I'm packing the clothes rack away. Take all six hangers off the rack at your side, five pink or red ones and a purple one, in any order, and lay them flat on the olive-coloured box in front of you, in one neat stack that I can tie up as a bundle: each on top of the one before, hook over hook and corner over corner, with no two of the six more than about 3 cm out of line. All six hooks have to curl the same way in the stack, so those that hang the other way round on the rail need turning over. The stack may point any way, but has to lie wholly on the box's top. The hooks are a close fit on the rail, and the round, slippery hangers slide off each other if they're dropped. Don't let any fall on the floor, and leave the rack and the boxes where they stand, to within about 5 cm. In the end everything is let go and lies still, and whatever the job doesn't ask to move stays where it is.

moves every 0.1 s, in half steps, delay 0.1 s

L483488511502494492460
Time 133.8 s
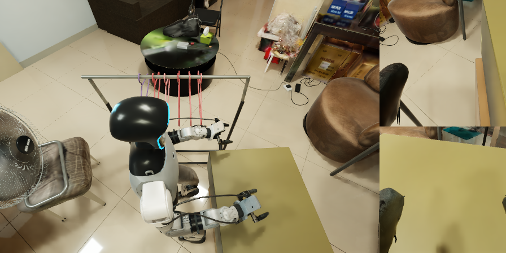C555 R574693296589529534535501406079e488678271 L551691375592533519514517403072e463682357

L463476522503488486460
L438458545503480476460
L427444562502476470476
L414438583498470468489
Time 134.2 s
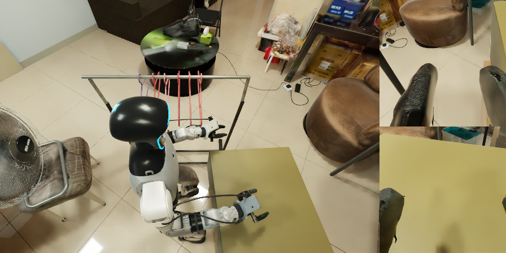C555 R574693296589529534535501406079e488678271 L542688381593525528525516405025e457681354

L407430597496464466500
L408434611488458471500
L410436619487454473500
L422446620483448481500
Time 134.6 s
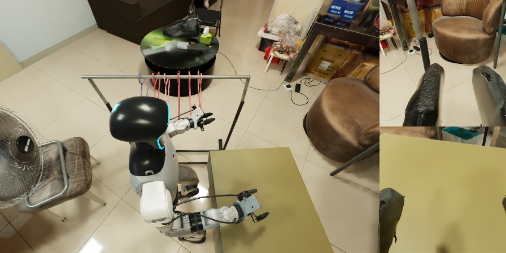C555 R574693296589529534535501406079e488678271 L525676401585510552552503415023e451680352

L430458618479442487500
L447470601478440495500
L457482588478440501500
L468494570478440509500
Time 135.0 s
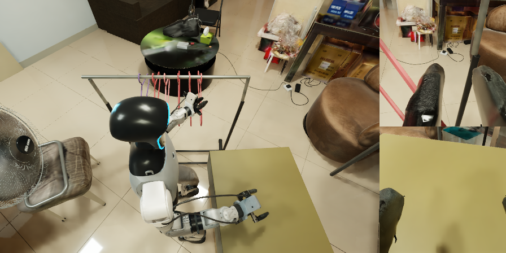C555 R574693296589529534535501406079e488678271 L518669418562514577578490439023e461681355

L473500560479438513500
L480506545481438517500
L484514537483440521500
L487520527485444523500
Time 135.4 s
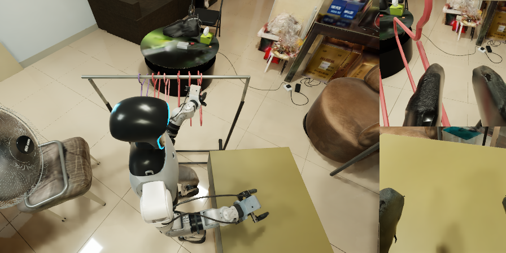C555 R574693296589529534535501406079e488678271 L516668426533525591594489468023e475681359

L495518518487450523500
L497516512491458521500
L498514508493466518500
L500508506499476512500
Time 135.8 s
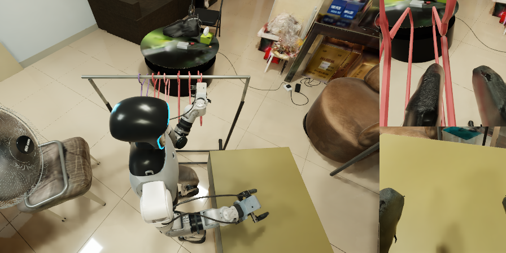C555 R574693296589529534535501406079e488678271 L516671429506533594600498495023e487678359

L502502504500484508500
L504500502500492506500
L506496500
L506494498
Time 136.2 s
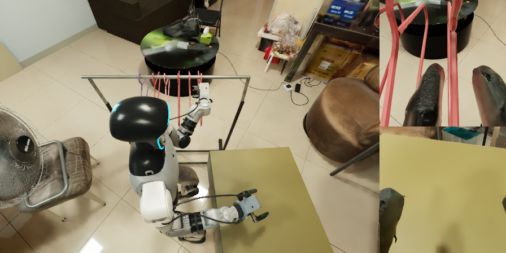C555 R574693296589529534535501406079e488678271 L516672429497534594600502502023e490677359

L506494498
L506494500
L506494500
L504496500
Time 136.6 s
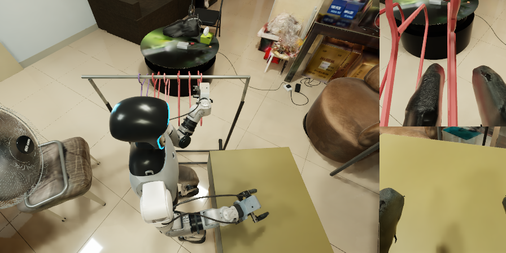C555 R574693296589529534535501406079e488678271 L516671429498534594600502502023e490677359

hold
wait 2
L494500500502498498500
L488500499
L488516503
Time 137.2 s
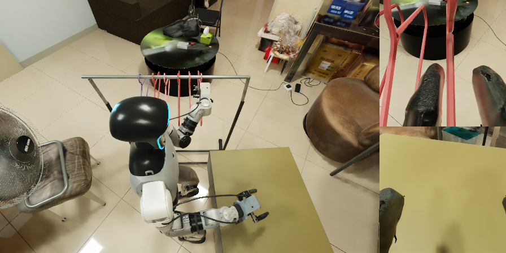C555 R574693296589529534535501406079e488678271 L515671429497532595600502503023e489677359

L492532504
L496538508
L496528506
L496522506
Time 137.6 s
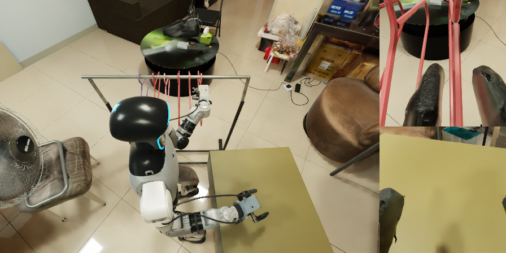C555 R574693296589529534535501406079e488678271 L515676430497532595600502503023e488678358

L496522504
L494524504
L494522502
L494518502
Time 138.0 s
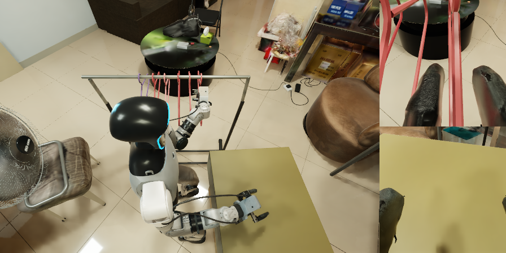C555 R574693296589529534535501406079e488678271 L515679431497532595600501502023e487678358

L494514502
L494514502
L494508500498496500494
L494502500498496500494
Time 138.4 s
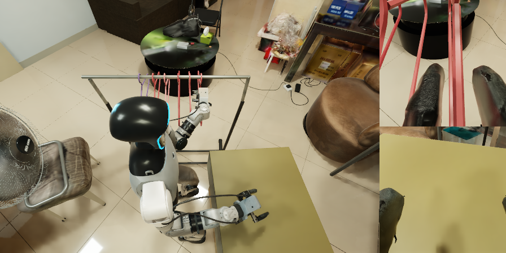C555 R574693296589529534535501406079e488678271 L515680431497532595600501503021e486679358

L494500500498498500480
L496502500500500500482
L496500500500498498494
L496500500500498498494
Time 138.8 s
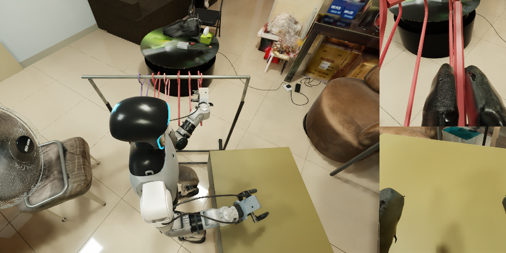C555 R574693296589529534535501406079e488678271 L515680431497533594600502503007e487679358

L496500500500498498494
hold
hold
hold
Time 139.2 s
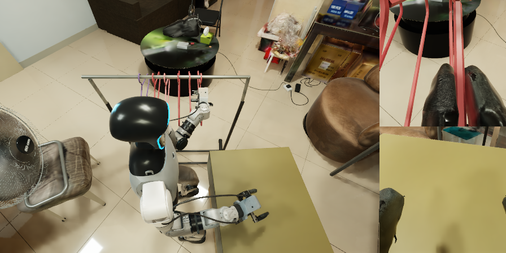C555 R574693296589529534535501406079e488678271 L515680431496533594600501504007e486679358

hold
L500490502506502502494
L500480506510502501494
L500474506512502501494
L500472506512504501494
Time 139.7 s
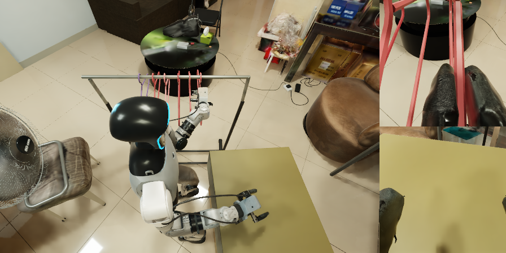C555 R574693296589529534535501406079e488678271 L514678431497529596600501503007e486679358

L502476498512502501494
L504478492512502501494
L505482488510500501494
L505482486510500501494
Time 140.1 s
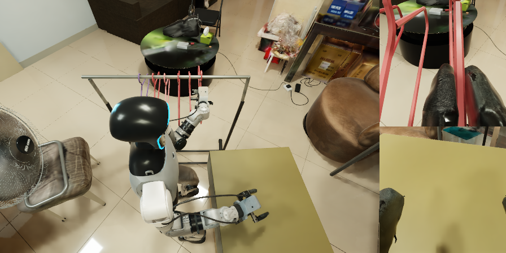C555 R574693296589529534535501406079e488678271 L515675430498524597600501502007e485679357

L505484484510500501494
L505486484510500501494
L505488484508500502494
L505488482506500502494
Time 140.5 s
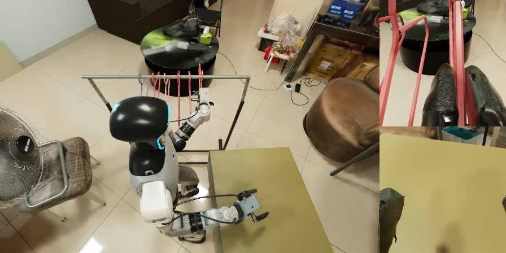C555 R574693296589529534535501406079e488678271 L516672427498519598600501502007e485680355

L509494475
L514498469
L528510458
L539516450
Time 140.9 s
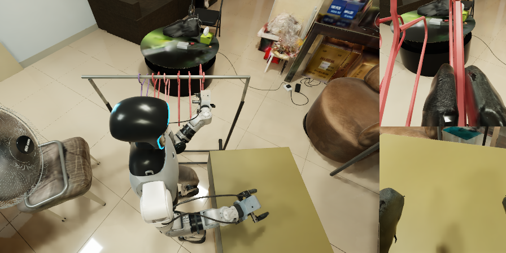C555 R574693296589529534535501406079e488678271 L519673422497519598600501503007e485680353

R496498506498496496460 L550518469502512500494
R495496512494492492460 L550510493504522498494
R489494523487484487470 L555508511504534494494
R485494527483478481489 L561514513502544492494
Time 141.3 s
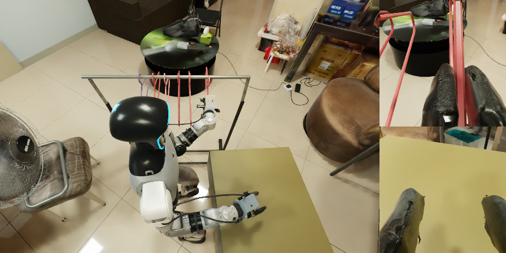C555 R573692298589526537539497408039e487678270 L526675420507517598600500493007e485680352

R478490539477470475500 L552514507497552486494
R475486547474464469500 L542512500491556480494
R471486554472460465500 L517502489483554475494
R469488554472458465500 L497496484477550473494
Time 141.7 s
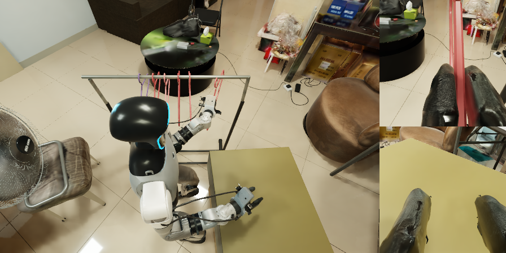C555 R569690306583517552555477420036e487677267 L533678420539519590592490462007e478681354

R467488554470456464500 L473492475471544476494
R467484554470456464500 L458490470467540476494
R465486552472456463500 L450488463465536478494
R465488548472458463500 L446488459465534482494
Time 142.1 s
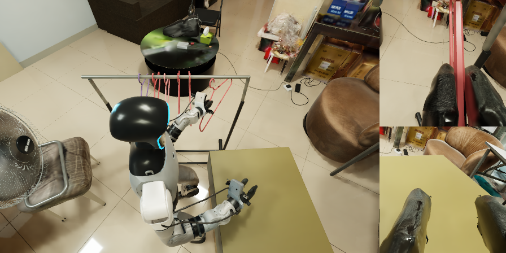C555 R563686316568510573566448445036e491675264 L525676415564528572577466445007e468682355

R464490544472458463500 L447490453465534484494
R462492544472456463500 L449494449467536486494
R464492540474456463500 L457494446471538488494
R464494538474458465500 L463494446475538487494
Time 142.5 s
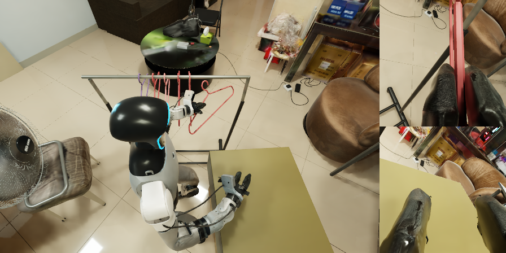C555 R558684324551510586563429470036e495673262 L517676408577534554563451440007e461682355

R464496534474458465500 L477496445479538487494
R464496532474458465500 L485498445481538487494e438482501
R466496530476456465500 L497498444487540485494e446484499
R465498526476458465500 L507496444493542482494
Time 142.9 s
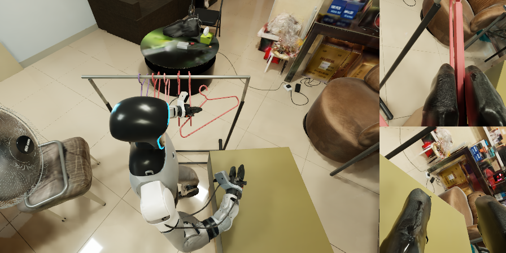C555 R551682331528514595550413498036e502670262 L514675399589533531545441433007e454680356

R465498524476458465500 L521496441497542480494
R469498522476458465500 L523502443501540482494
R471496520476456465500 L529502440505540482494
R471498518476458467500 L533502438509540479494
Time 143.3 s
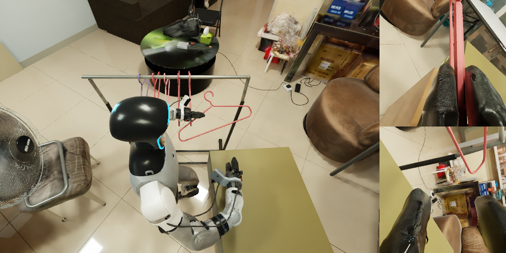C555 R543681337502526596523406525036e511664264 L520673386598518503514437423007e450679355

R471498516476458467500 L534500432511540479494
R473496515476458467500 L536498426513540479494
R475494513478460469500 L528496426515536483494
R477496513481464473500 L522494429517532485494
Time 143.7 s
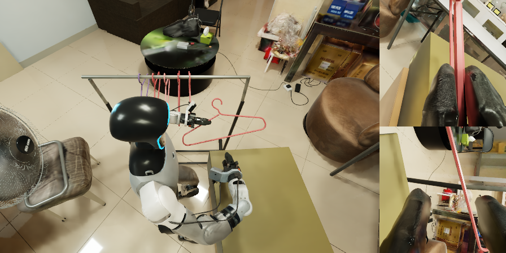C555 R537681340483541589494409541036e518658268 L527672374598506481487445418007e450679354

R483494511485472479500 L513492437515526489494
R488494509489476481500 L507490444514522491494
R496492504493484486500 L500494460508514496494
R500490504496490492500 L497496474506508498494
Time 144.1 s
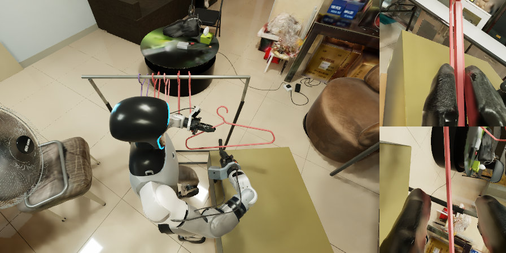C555 R534681341475550583478414546036e521654271 L529670365595503470475452416007e450679353

R504490504 L495500488
R508490504 L496502496e488494505
R508488504504504500500 L496504500e490494505
R510486503506504500500 L496502502
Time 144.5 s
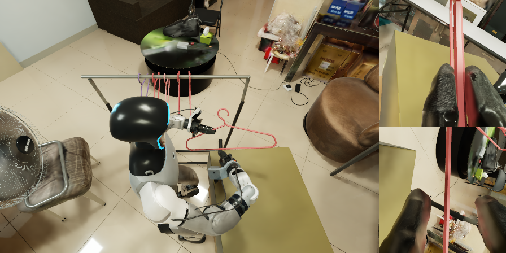C555 R533682341474553581476415547036e522653272 L529670363595503468473454415007e450679353

R510486503506504500500 L496502502
R510488501504504502500 L494502502
R506492502 L496504504
R504494500 L498502504
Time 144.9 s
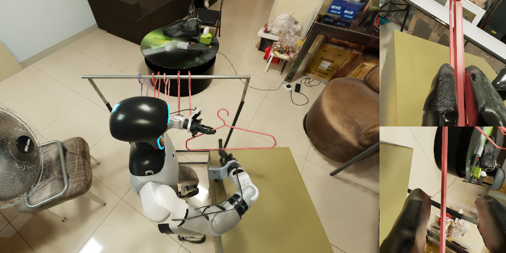C555 R534680341474551582477414546036e522653272 L528670363595503468473453416007e449679354

hold
hold
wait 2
R507516520
R512528533
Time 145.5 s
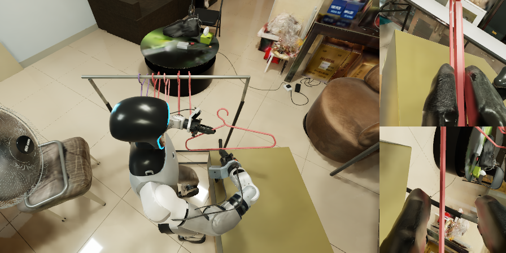C555 R535680344474549583477413544036e522653275 L528670364595503468474453416007e449678354

R514536531498500498500
R511534523498500498495
R509528524498500500495
R507526522
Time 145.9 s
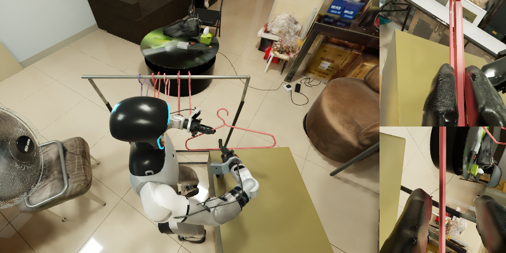C555 R537684349474548584477413543032e524651281 L528670364595503468474453416007e449678354

R505522516
R505522512496500498493
R503518512496500498493
R503518512
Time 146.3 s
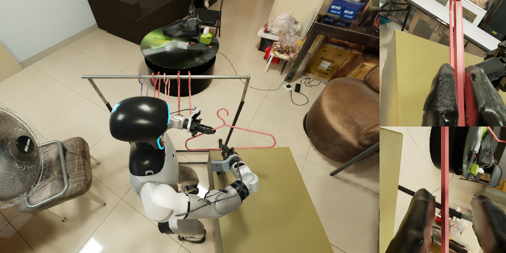C555 R538685352475549584477413544026e524649285 L528670364595503468474453416007e449678354

R503516510
R502516508496498498495
R500514506496498498495
R500516502496498498476
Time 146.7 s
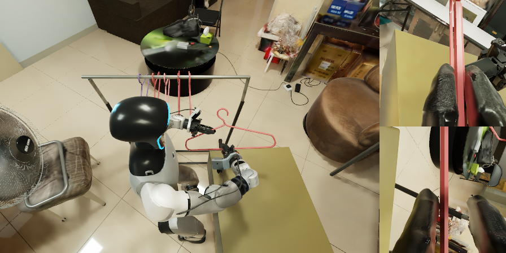C555 R539687354475549583477413544016e524648289 L528670364595503468474453416007e449678354

R498514502496498500478
R496506502498498500491
R496504502498498500494
R496502502500498500494
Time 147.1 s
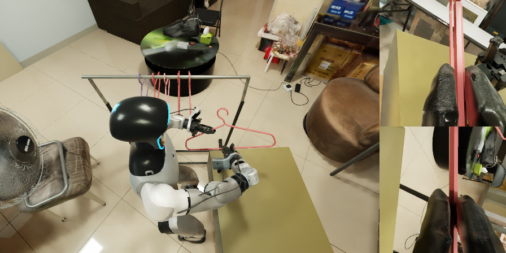C555 R539688354475550583477414545006e524647291 L528670364595503469474453416007e449678354

R496504502500498500494
R496502500
R496502500
R496500502
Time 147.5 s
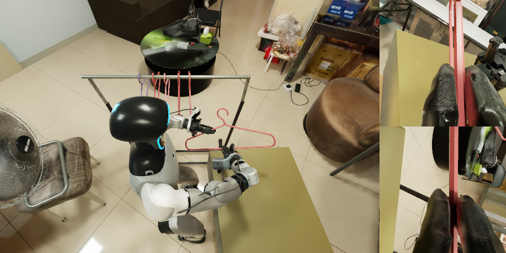C555 R539688354475550583477414545006e524647291 L528670364595503469474453416007e449678354

hold
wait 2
L500500500500500500516
L500500500500500500516
L500500500500500500512
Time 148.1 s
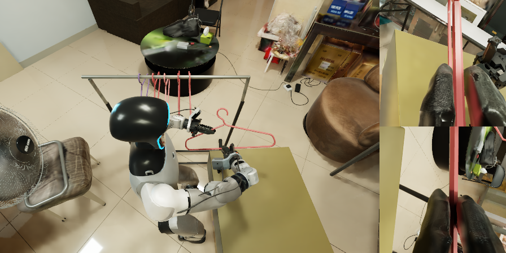C555 R538688354474550583477414545006e524647291 L528670363595503467473453416020e449678354

R504500496
R504500496
hold
hold
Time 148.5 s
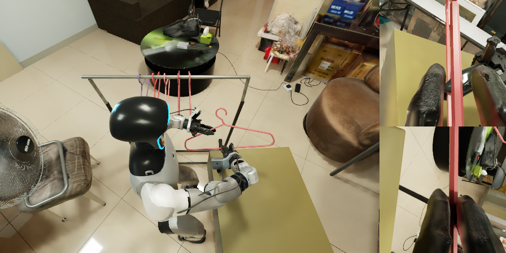C555 R538688354474550582476414545006e524647291 L528670363595503468473453416022e449678354

L491490511
L481480519
L473470525
L469466526
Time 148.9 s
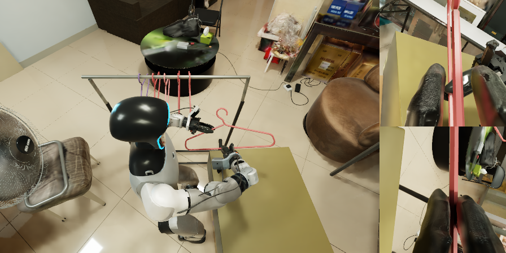C555 R539688354475550583477414545006e524648290 L525667366595503468473453416022e448678356

R503506486498508506494 L482484541500490504500
R506510470497514512494 L495502558500480506500
R509510453497522520494 L509518584503464510500
R513506445497526524494 L512524602503454514500
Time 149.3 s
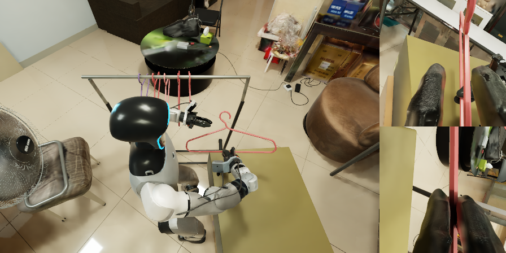C555 R540692347480551583490414550006e522652283 L525667376598506481486453413022e448677359

R517504439496534530494 L510528614505444518500e517504513
R517504439492538534494 L508530618507440520500e521506511
R521500443490540537494 L504524612509438518500
R525498445490542537494 L500520610509436518500
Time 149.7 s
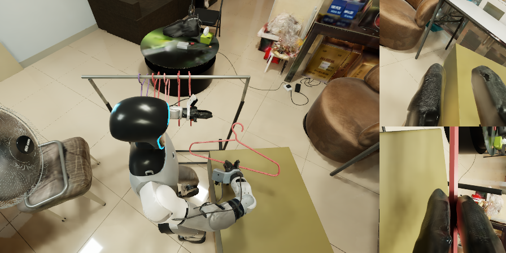C555 R543695334488555583520420556006e518659272 L527671395597517516522457412022e453679360

R523500449488544537494 L489520601509434520500
R523502451486546537494 L483520595507436522500
R524502457484546537494 L475516585507436524500
R524502459482546537494 L470512578509438524500
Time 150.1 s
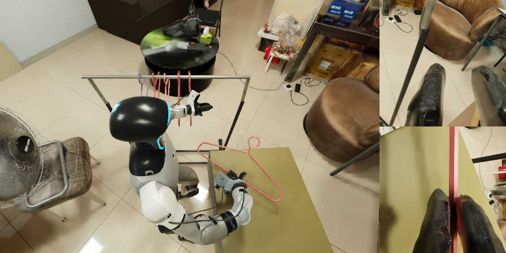C555 R546697326497561579549432554006e513663265 L526673409585525547553464423022e460681359

R518508459480546539494 L464510566507438524500
R516510461480548539494 L461506560507438524500
R512512461480548539494 L455504551507440524500
R508516462478548537494 L448502545507440524500
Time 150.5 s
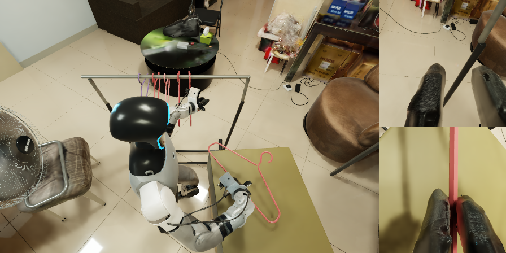C555 R549699319502570571577453544006e509664262 L520674420557532576582476448022e468682359

R504518464476550537494 L442500535507442522500
R502522464476550535494 L438496531507442522500
R498522464476548533494 L437496521505446522500
R494524468478544529494 L439494515505450520500
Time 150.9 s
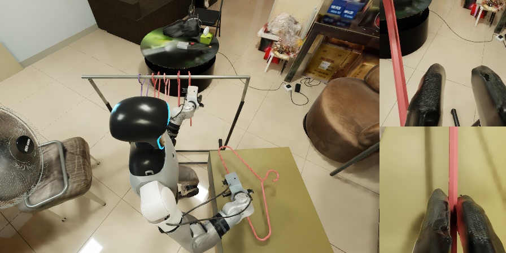C555 R549703312504581559596480521006e508666261 L508673426520534592598490482022e474682357

R493522474481536523494 L446496507503458518500
R491522478483528519494 L454494502503466514500
R493516484487520513494 L470496500501476510500
R495512488490514509494 L480496497500484508500
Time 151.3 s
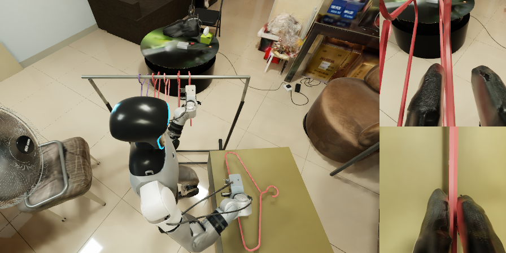C555 R547706309503586551600493506006e507666262 L500673427499533594600498502022e477681357

R498506494494508502494 L492496498500492504500
hold
Re504496496 L504498500
Re504494496 L504498500
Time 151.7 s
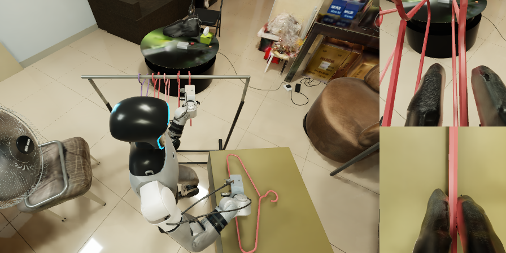C555 R547706308504587549600494503006e508666262 L499673427496534594600499504022e478681357

L504498500
L506498500
L506498498
L504500500
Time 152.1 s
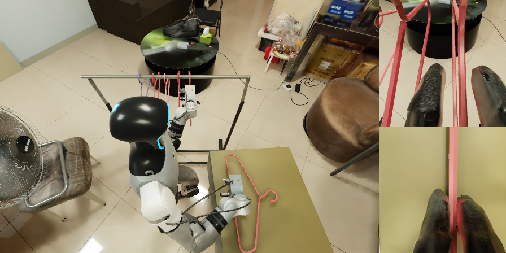C555 R547706308503587549600494504006e508666262 L500673427496533594600499504022e478681357

Le492500504
hold
hold
hold
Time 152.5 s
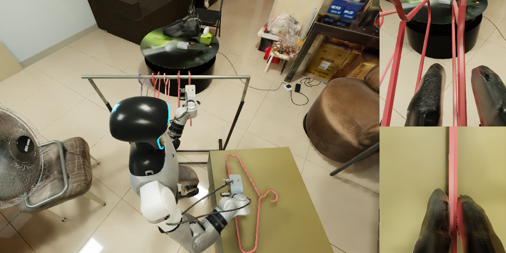C555 R547706308504587549600494503006e508666261 L500673427496533594600500505022e478681357

hold
hold
hold
hold
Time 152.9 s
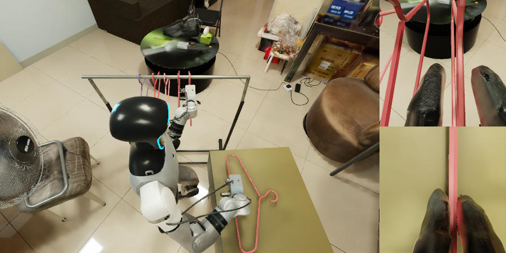C555 R547706308504587549600494503006e508666261 L500673427496533594600500504022e478681357

R500506500
R500512500
R500512500
R496516502
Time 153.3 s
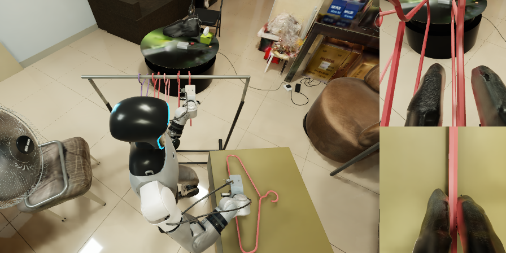C555 R548707308505587548600493503006e508666262 L500673427496533594600500504022e478681357

R496518502
R496516502
R496516502
R494518502
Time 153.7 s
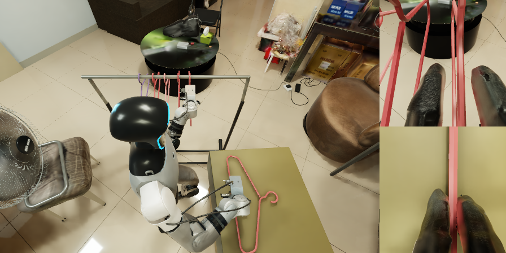C555 R548709308505587548600492503006e507666262 L500673427496533594600500504022e478681357

R494518502
R494518502
R494518504
R500500500500500500494
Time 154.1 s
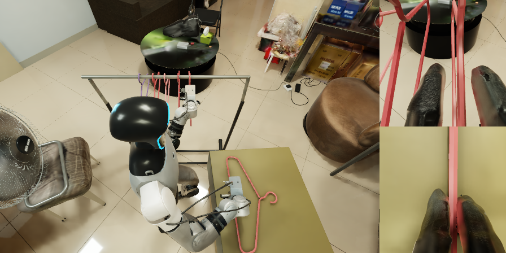C555 R548711308505587548600492504006e507667262 L500673427496533594600500504022e478681357

R500500500
hold
hold
hold
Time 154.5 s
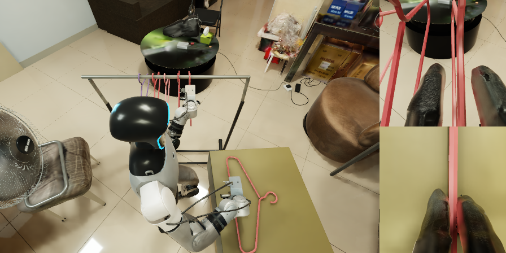C555 R548711308505587548600492504006e507667262 L499673427496533594600500505022e477681357

L502512506
R498500500 L503524510
L505528514
R498498500 L503518510
R498500500500498500514 L502516508
